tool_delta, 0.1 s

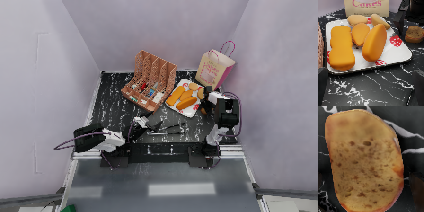R 380 931 517, 43 89 13, 28 1 -96, 90. L -21 759 369, 72 -24 65, 67 1 -74, 88. Camera 951, 0 86 51, 100 1 0

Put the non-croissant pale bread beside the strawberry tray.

R497503505499499496501 L500500500500500500501
